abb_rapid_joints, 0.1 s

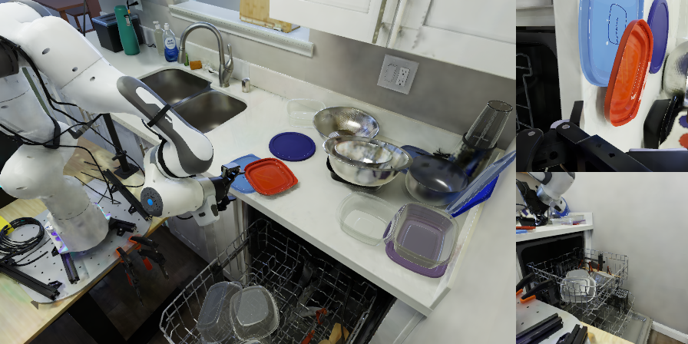R joints 35 -1 -10 -147 94 130 -50, 391 341 83, 4 86 -52, 4 51 86, 88. Camera 838 -208 776, -42 61 -67, 83 56 0
MoveAbsJ [34.6,-0.8,-10.0,-147.4,94.3,130.5,-49.6], vmax, fine, tool0;
g_MoveTo 87.8;

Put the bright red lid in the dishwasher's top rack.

MoveAbsJ [35.0,2.4,-9.6,-144.5,96.9,129.9,-51.3], vmax, fine, tool0;
